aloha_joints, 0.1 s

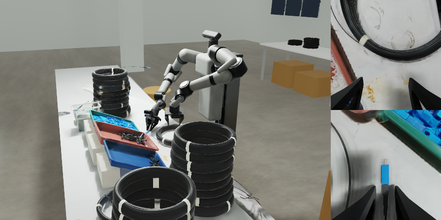R joints -12 63 -52 -120 38 26 4, 370 -115 18, 46 44 -77, 69 -72 0, 24. L joints -54 80 -72 -132 -3 16 -59, 305 168 159, -9 -24 -97, -94 35 0, 59. Camera 918 1699 844, -32 -88 -34, -94 34 0
[-0.936, 1.394, -1.258, -2.296, -0.048, 0.283, -1.025, 0.66, -0.218, 1.094, -0.903, -2.102, 0.666, 0.454, 0.075, 0.26]

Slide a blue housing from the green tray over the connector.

[-0.936, 1.394, -1.258, -2.296, -0.048, 0.283, -1.025, 0.67, -0.226, 1.111, -0.904, -2.121, 0.678, 0.460, 0.081, 0.27]
